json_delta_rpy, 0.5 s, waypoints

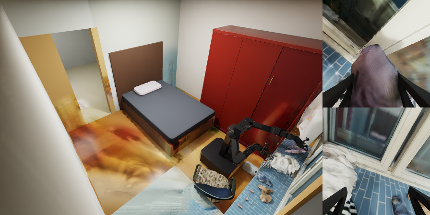R 581 -203 225, 99 7 -11, 11 -93 35, 99. L 824 150 284, 82 9 -56, 45 -71 54, 68. Base. Camera 663 -1976 1852, -62 50 -61, 63 78 0

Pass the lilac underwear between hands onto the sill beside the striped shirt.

{"right": {"position": {"x": 17.6, "y": 68.2, "z": -4.9}, "rotation": {"roll": -2.4, "pitch": -5.4, "yaw": 0.7}, "grip": 1.00}, "left": {"position": {"x": -0.4, "y": -46.3, "z": 24.5}, "rotation": {"roll": -4.0, "pitch": -6.5, "yaw": -1.8}, "grip": 0.30}}
